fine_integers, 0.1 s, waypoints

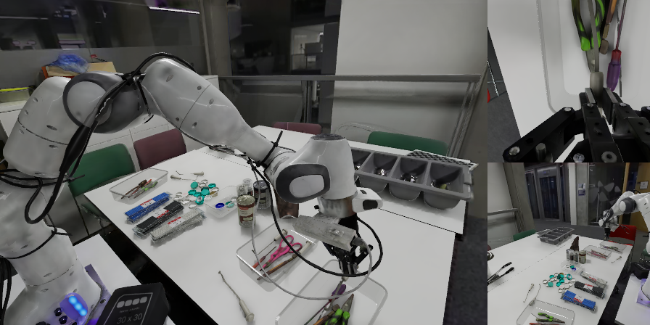R 497 -550 123, 0 -24 -97, 12 96 -24, 14. Camera 27 -674 627, 65 64 -41, 68 -73 -7
49730,-54976,12346,1817,31010,-3747,1401

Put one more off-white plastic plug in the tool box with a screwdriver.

50179,-57060,11151,1610,31262,-3915,34
